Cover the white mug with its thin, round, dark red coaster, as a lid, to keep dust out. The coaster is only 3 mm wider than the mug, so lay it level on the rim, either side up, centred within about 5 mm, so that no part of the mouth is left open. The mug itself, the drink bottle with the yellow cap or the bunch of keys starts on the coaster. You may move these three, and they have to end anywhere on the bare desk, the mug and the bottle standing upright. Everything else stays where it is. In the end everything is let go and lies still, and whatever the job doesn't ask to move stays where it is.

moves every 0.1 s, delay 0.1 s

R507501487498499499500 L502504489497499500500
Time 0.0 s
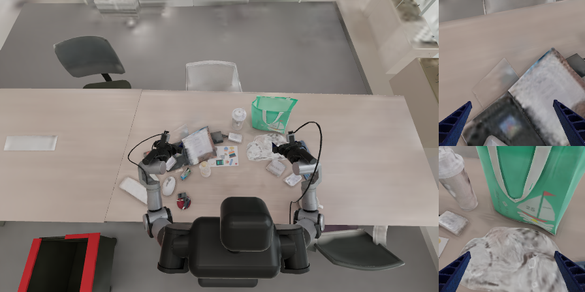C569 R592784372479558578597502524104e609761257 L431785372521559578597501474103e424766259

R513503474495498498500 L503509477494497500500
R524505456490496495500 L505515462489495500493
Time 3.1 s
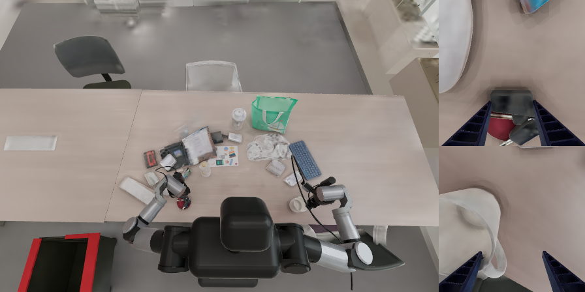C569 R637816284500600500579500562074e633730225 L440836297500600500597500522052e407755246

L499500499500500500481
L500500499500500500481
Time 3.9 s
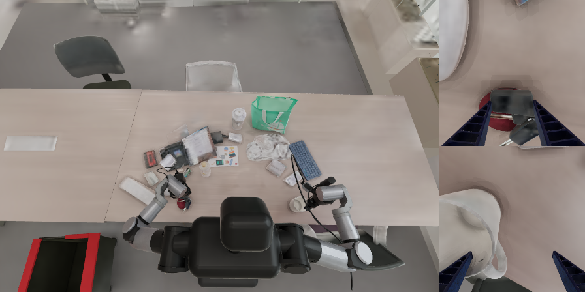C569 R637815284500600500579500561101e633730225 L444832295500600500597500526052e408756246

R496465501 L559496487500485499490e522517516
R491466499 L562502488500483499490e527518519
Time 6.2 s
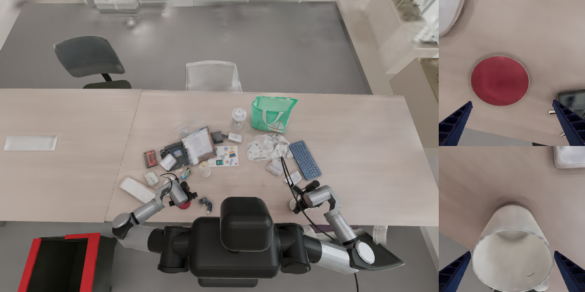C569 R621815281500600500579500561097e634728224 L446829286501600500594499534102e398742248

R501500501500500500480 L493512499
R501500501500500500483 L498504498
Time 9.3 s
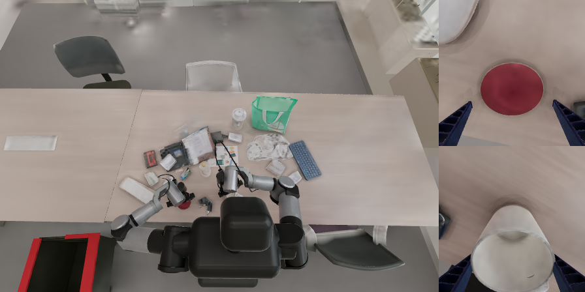C569 R516814300500600500587500550088e576749292 L442832286500600500594500535102e398742246

R502506501
hold
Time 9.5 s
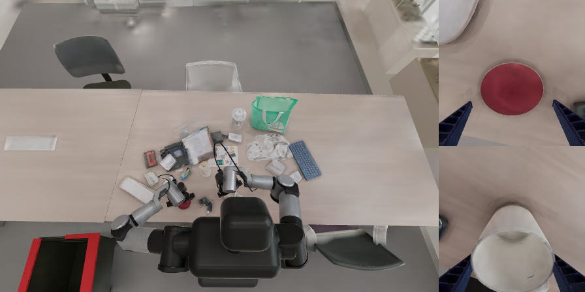C569 R515816300500600500587500550088e576747293 L442832286500600500594500535102e398742246

hold
hold
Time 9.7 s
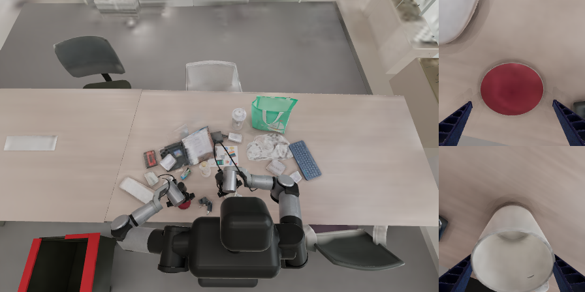C569 R515816300500600500587500550088e576747293 L442832286500600500594500535102e398742246

L500503500
L500506500
L499506499
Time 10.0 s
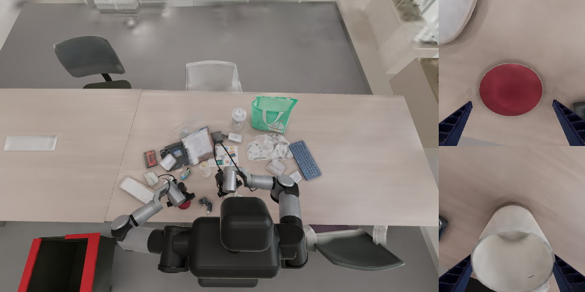C569 R515816300500600500587500550088e576747293 L443833286500600500594500534102e398743246

L499506499
L499507499
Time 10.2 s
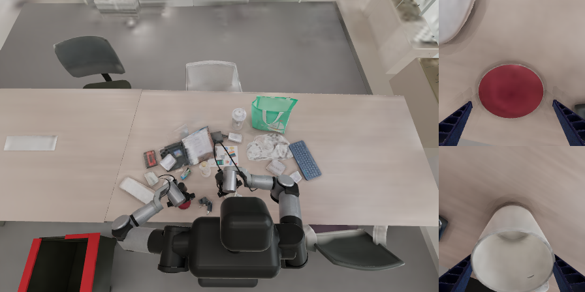C569 R515816300500600500587500550088e576747293 L443834286500600500594500535102e398743246

L499505499
L499505500
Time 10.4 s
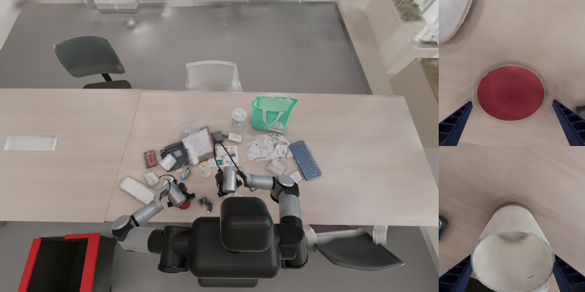C569 R515816300500600500587500550088e576747293 L443835286500600500594500535102e399744246

L499506500
L499505500
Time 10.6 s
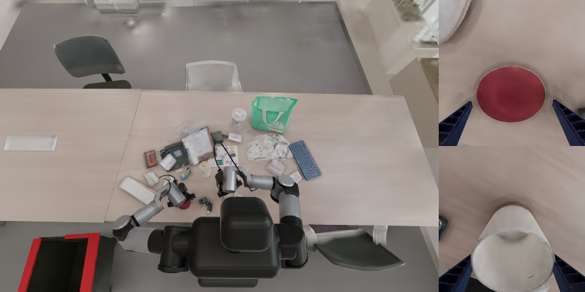C569 R515816300500600500587500550088e576747293 L443837285500600500594500535102e399744246

L498504500
L499504500
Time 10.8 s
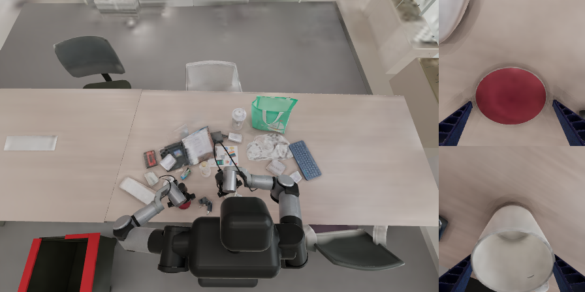C569 R515816300500600500587500550088e576747293 L443837286500600500594500535102e399745246

L499504500
L499503500
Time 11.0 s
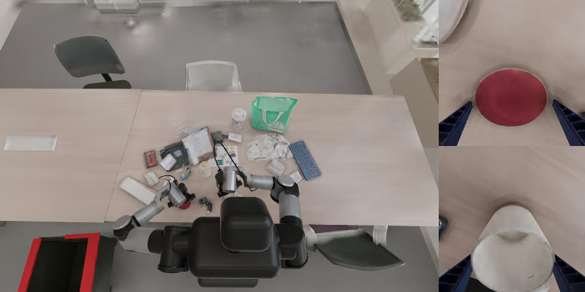C569 R515816300500600500587500550088e576747293 L443838285500600500594500535102e399745246

L500500500
hold
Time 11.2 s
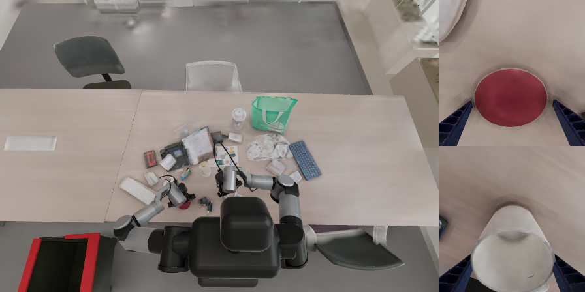C569 R515816300500600500587500550088e576747293 L443838285500600500594500535102e399745246

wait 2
L500501500500500500469
L500501500500500500469
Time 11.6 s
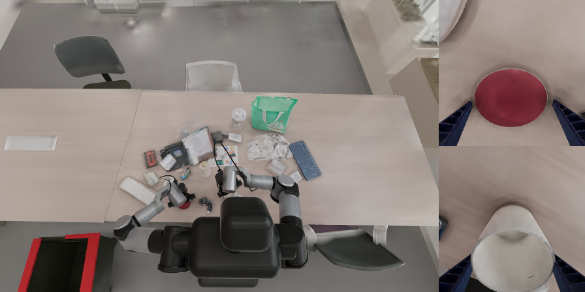C569 R515816300500600500587500550088e576747293 L443838285500600500594500535096e399745246

L501501500500500500481
L501501500500500500482
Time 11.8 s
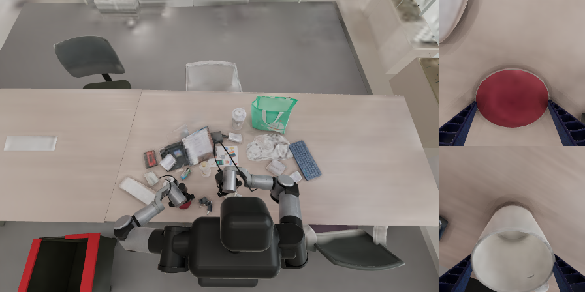C569 R515816300500600500587500550088e576747293 L443838285500600500594500534090e399745246

L500501500500500499482
hold
hold
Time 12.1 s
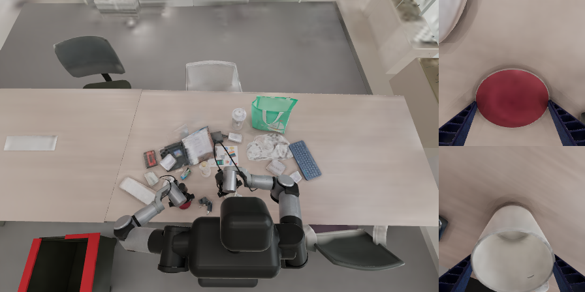C569 R515816300500600500587500550088e576747293 L443838285500600500594500534090e399745246

hold
hold
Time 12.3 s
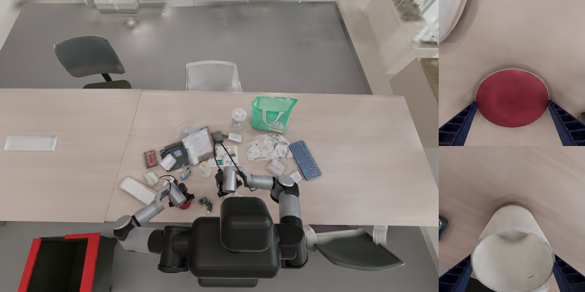C569 R515816300500600500587500550088e576747293 L443838285500600500594500534090e399745246

R500500500500501500517 L501490500
R500500500500501500517 L502479500
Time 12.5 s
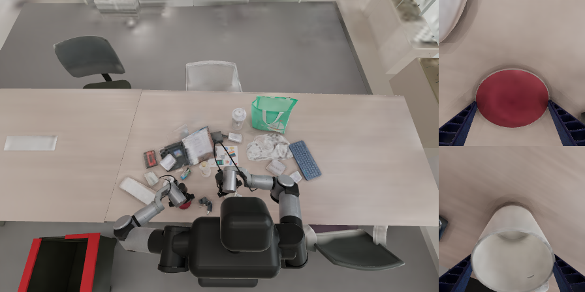C569 R516816300500600500587500550090e576747293 L443838285501600500594499534090e399745246

R500486500500500501513e503483510 L507465502
R500473500e504473516 L514457503
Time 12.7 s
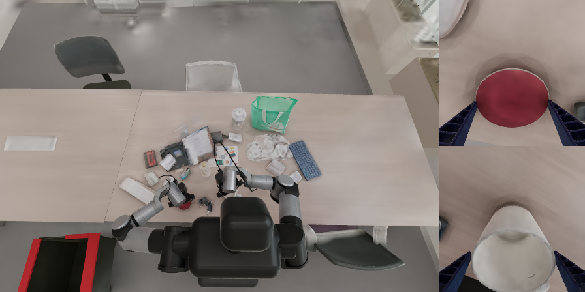C569 R515815299500600500587500549103e576746294 L444832285501600499594499535090e398743247

R505462504 L525458504501503500490
R510459502500500499500 L532463504501504501490
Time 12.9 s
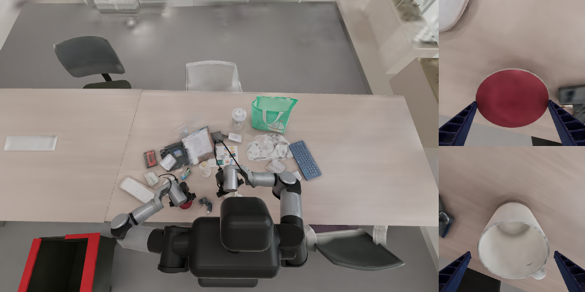C569 R516809300500600500587500550103e577741297 L448824285501600499594500535090e398742250

R526471507501502500500 L542471504501504500490
R541485511501503501500e543473500 L546478504501504499490
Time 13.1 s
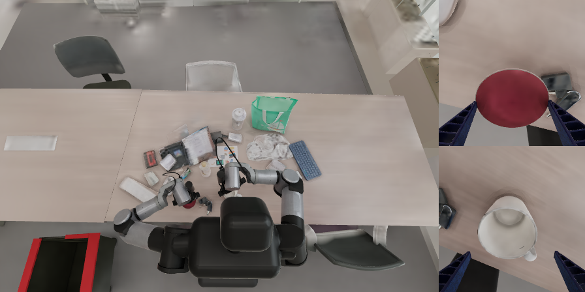C569 R519801301500600500587500549103e580737298 L455817285500600500594500533090e401744255

R557495512499505500500e557471493 L548481504501505499490e530511544
R564496515500505499500 L547482505501505500490e534504548
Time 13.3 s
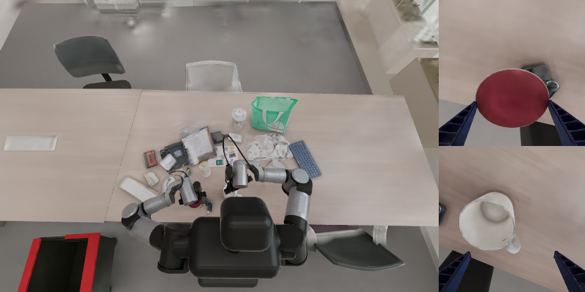C569 R529799303499600500589501546103e590732297 L465813286501600500595499531090e407748263

R567499513500506499500 L546483508500505501490
R566498513500507500500 L546484510500505500490
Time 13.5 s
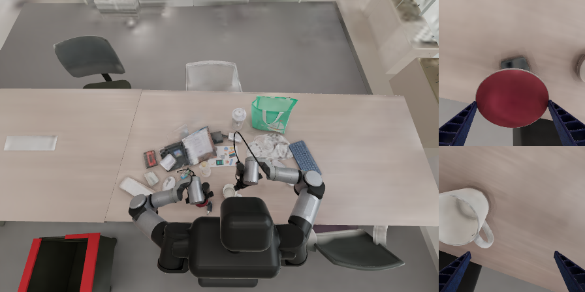C569 R546798308500600500591500542103e605726292 L478808287501600500596500527090e417750275

R566498513500506500500e547476468 L545484513501504500490
R566498514500506500500e541476467 L545484514501504501490e542483542
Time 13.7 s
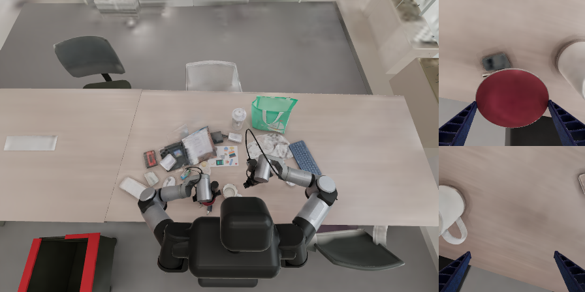C569 R557798310500600500592500539103e612723287 L485806289501600500597499524090e424750281

R557499511500505500500 L544484517500504501490e543480537
R546499509499504500500 L544485519500503500490
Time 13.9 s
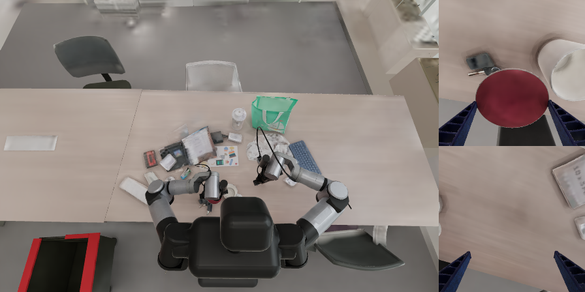C569 R573798313500600501593500536103e621718280 L497802292501600500598500520090e435746290

R524499504 L543488519501502500490
R507500501 L540491517500502501490
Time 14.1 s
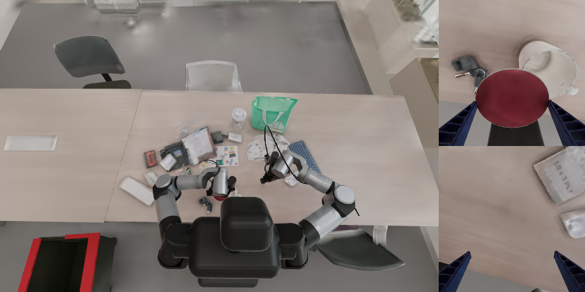C569 R578798315500600500594500535103e623716277 L504800295501600500598499519090e442744294

L528500513e525479515
L518508509e512479512
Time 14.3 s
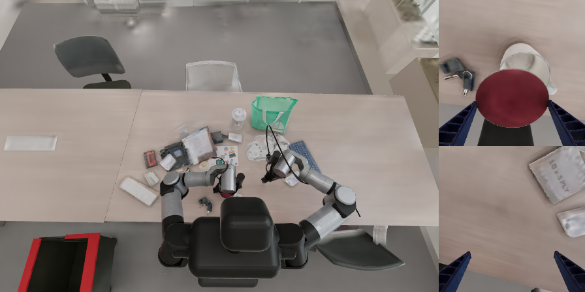C569 R579798315500600500594500534103e624716277 L512798298501600500598499518090e450742297

L505507507
L501502503
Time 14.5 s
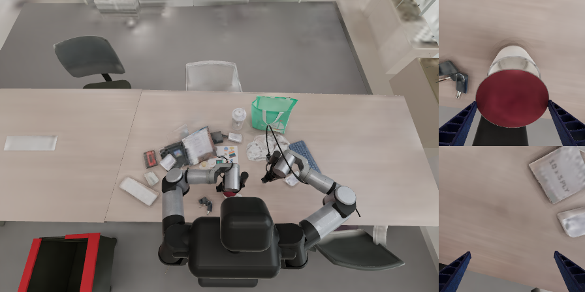C569 R579798315500600500594500534103e624716277 L515800300500600500598500518089e452738299

hold
hold
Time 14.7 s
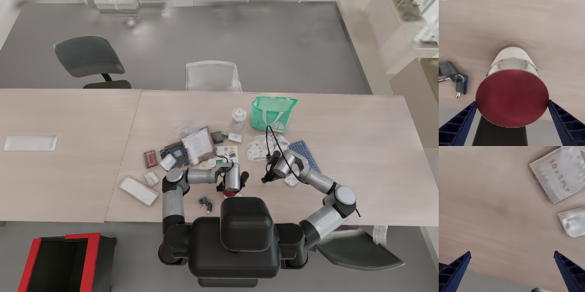C569 R579798315500600500594500534103e624716277 L515800300500600500598500518089e452738300

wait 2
L500502500
L500505500
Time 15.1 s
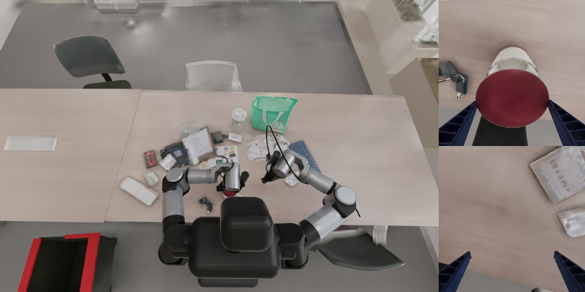C569 R579798315500600500594500534103e624716277 L515800300500600500598500518089e452738300

L500507501e497489504
L500507500e496484506
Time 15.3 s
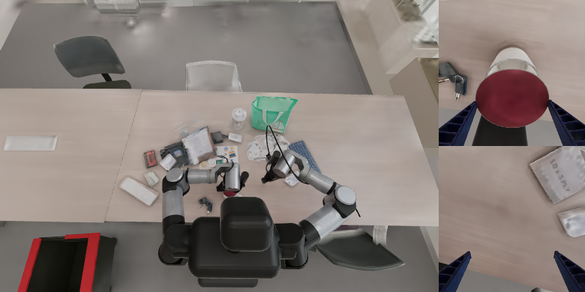C569 R579798315500600500594500534103e624716277 L516801300501600499598499518089e452737300

L497506504
L498506502
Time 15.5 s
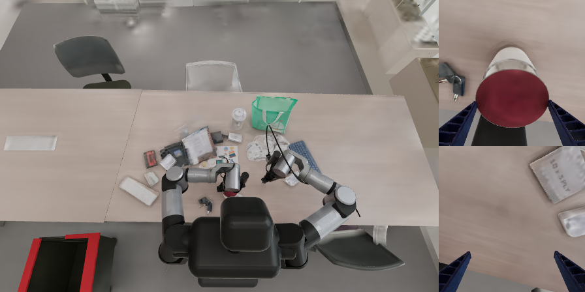C569 R579798315500600500594500534103e624716277 L516803300501600500598500518089e452735301

L499507502
L499508501e498491503
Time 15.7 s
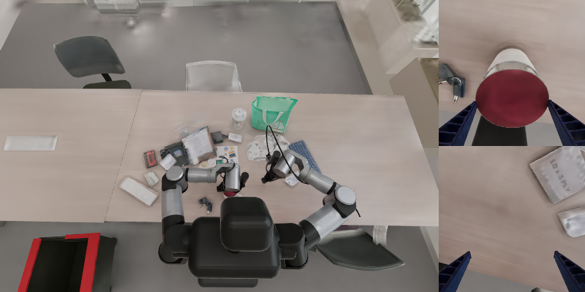C569 R579798315500600500594500534103e624716277 L515804300500600500598500518089e452734301

L499507500e498488504
L497506503
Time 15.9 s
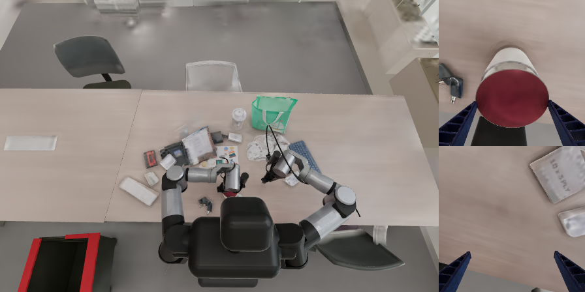C569 R579798315500600500594500534103e624716277 L516806300501600499598499518089e452733301

L499507502
L499506502
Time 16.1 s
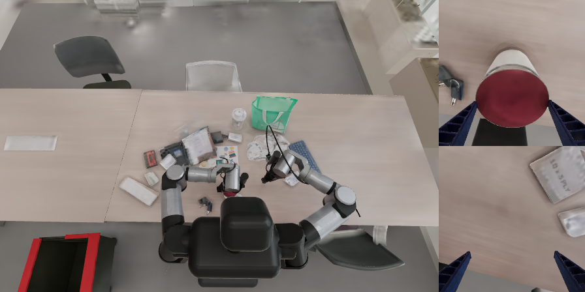C569 R579798315500600500594500534103e624716277 L515807300500600500598500518089e452732302

L500507500
L500508500
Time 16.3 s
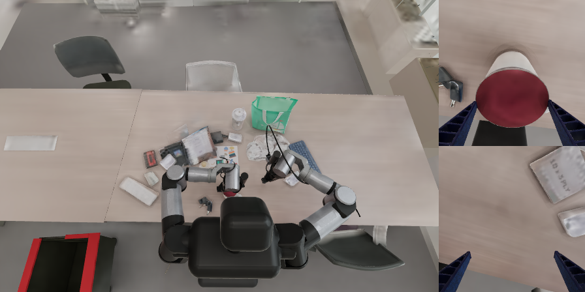C569 R579798315500600500594500534103e624716277 L515808301500600500598500518089e452733302

L499507499e499498501
L499505500e499496501
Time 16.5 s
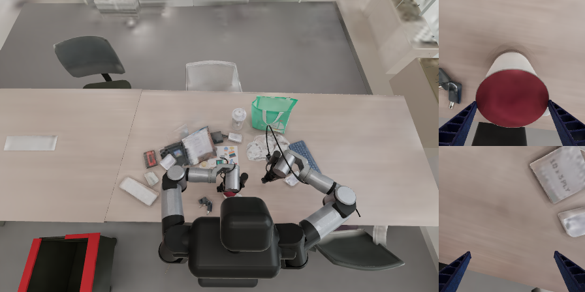C569 R579798315500600500594500534103e624716277 L516809300500600500598500518089e452733301

L498503502
L499503501
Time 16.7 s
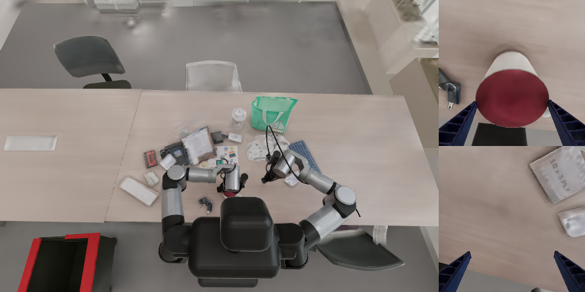C569 R579798315500600500594500534103e624716277 L516810300500600500598500518089e452732302

L499503501
L499504501
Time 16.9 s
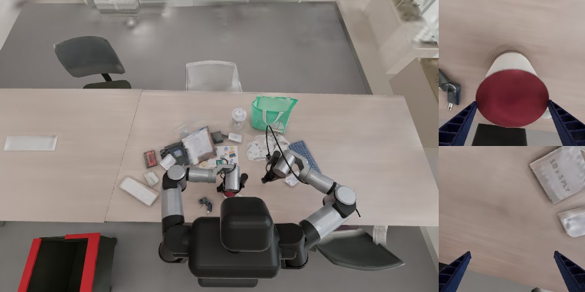C569 R579798315500600500594500534103e624716277 L516811300500600500598500518089e452732302

L499504500
L500504500
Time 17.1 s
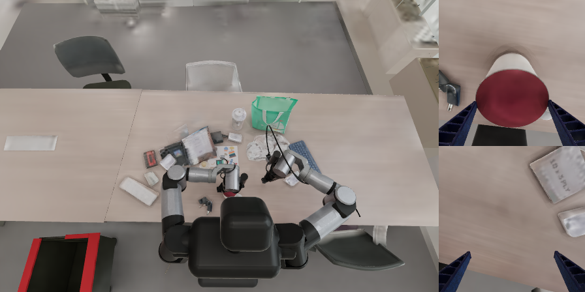C569 R579798315500600500594500534103e624716277 L515811301500600500598500518089e452732302

L500500500
hold
L500499500
L499498500
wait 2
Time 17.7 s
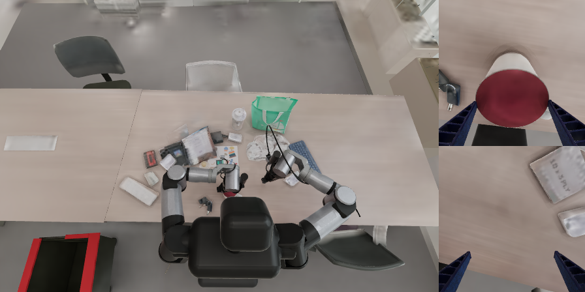C569 R579798315500600500594500534103e624716277 L516811300500600500598500518089e452732302

hold
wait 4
L500500500500500500514
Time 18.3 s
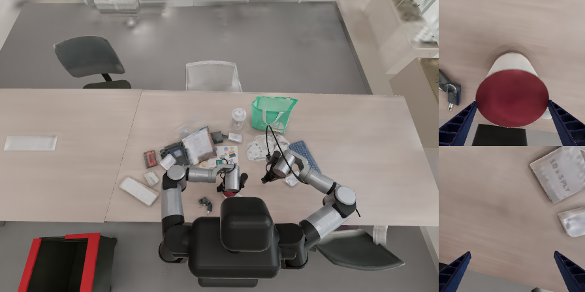C569 R579798315500600500594500534103e624716277 L515811301500600500598500518089e452732302

L500500500500500500514
L500500500500500500511
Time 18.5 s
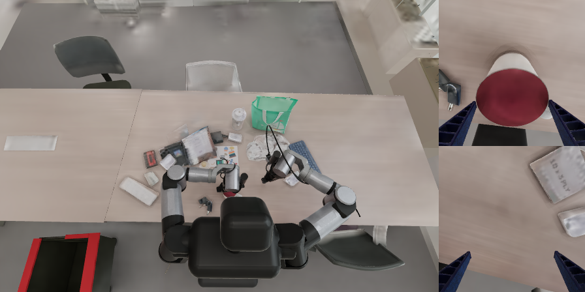C569 R579798315500600500594500534103e624716277 L515811301500600500598500518096e452732302

hold
L500489500
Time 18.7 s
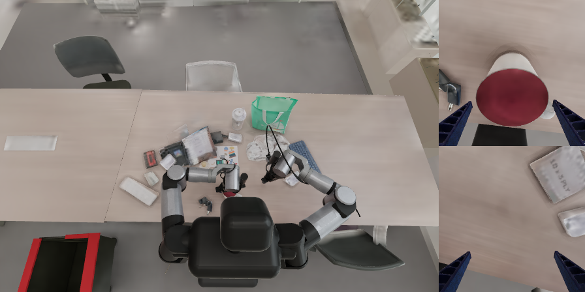C569 R579798315500600500594500534103e624716277 L515811301500600500598500518102e452732302

L500478500
L501467501
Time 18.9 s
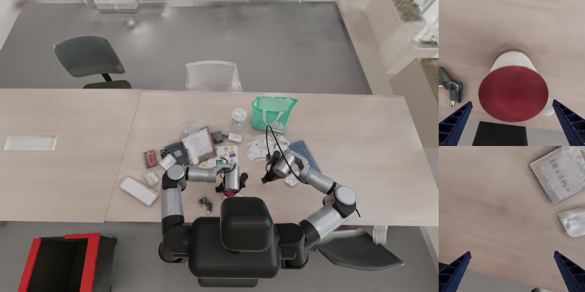C569 R579798315500600500594500534103e624716277 L515806300500600499598500518102e452730302

L501461501
L502466502
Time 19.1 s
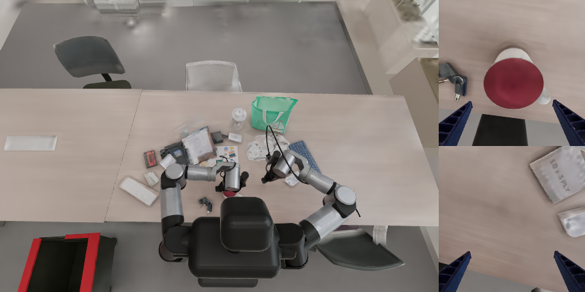C569 R579798315500600500594500534103e624716277 L515800300500600499598500518102e452727303

L501475501e500477505
L500488500e500484503
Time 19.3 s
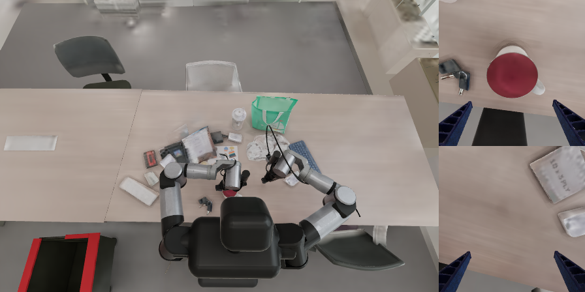C569 R579798315500600500594500534103e624716277 L515793300500600499598500518102e452722304

L500497502
hold
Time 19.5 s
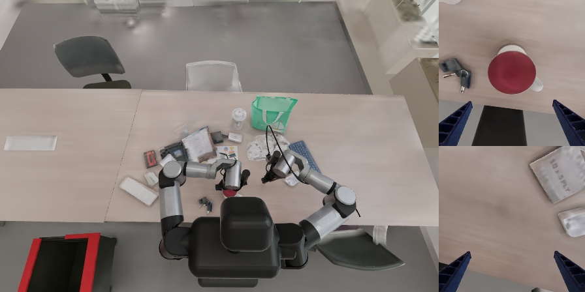C569 R579798315500600500594500534103e624716277 L515792301500600500598500518102e452720305

hold
hold
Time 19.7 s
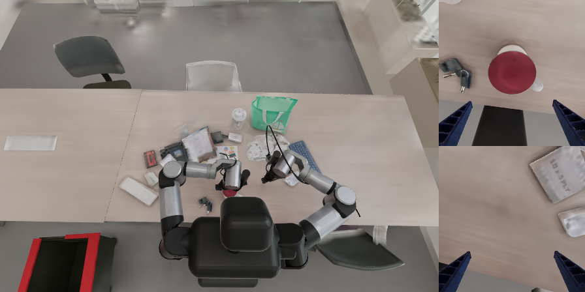C569 R579798315500600500594500534103e624716277 L515792301500600500598500518102e452720305

hold
hold
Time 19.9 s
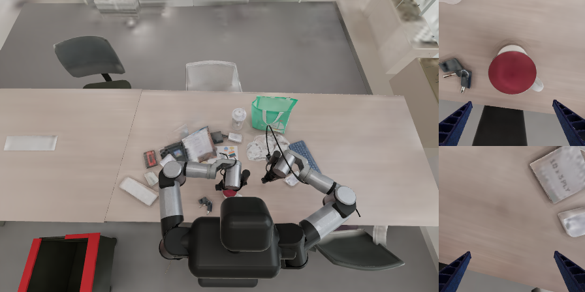C569 R579798315500600500594500534103e624716277 L515792301500600500598500518102e452720305

hold
hold
